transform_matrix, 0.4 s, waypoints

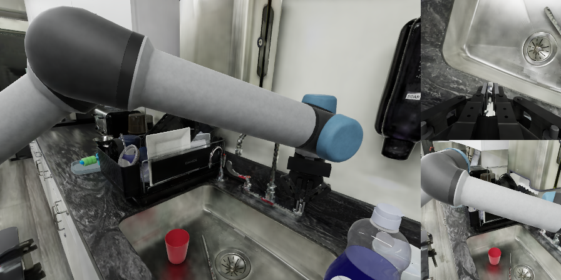R 783 -282 99, 0 0 -100, -34 94 0, 7. Camera 244 -462 434, 67 69 -29, 72 -69 4
matrix: -0.939 -0.343 0.004 0.783 -0.343 0.939 -0.003 -0.282 -0.003 -0.005 -1.000 0.099; gripper: 0.007

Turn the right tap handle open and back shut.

matrix: -0.996 0.094 0.000 0.776 0.094 0.996 -0.004 -0.243 0.000 -0.004 -1.000 0.095; gripper: 0.000
